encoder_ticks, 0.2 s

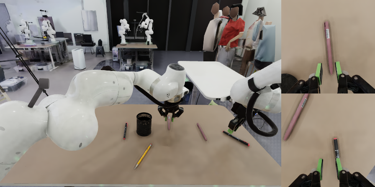R joints -7 -4 -2 -141 15 147 -51, 508 -475 62, 18 11 -98, 52 -85 0, 26. L joints -41 55 -9 -52 20 118 -44, 608 -168 54, 25 -4 -97, -14 -99 0, 27. Camera -115 2 577, 89 -1 -45, 0 -100 1
1969,2007,2024,441,2218,3720,1469,26,1585,2673,1945,1458,2271,3386,1547,27

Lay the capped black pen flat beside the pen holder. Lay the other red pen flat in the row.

1951,2002,1978,422,2298,3721,1282,27,1585,2673,1945,1458,2271,3386,1547,27
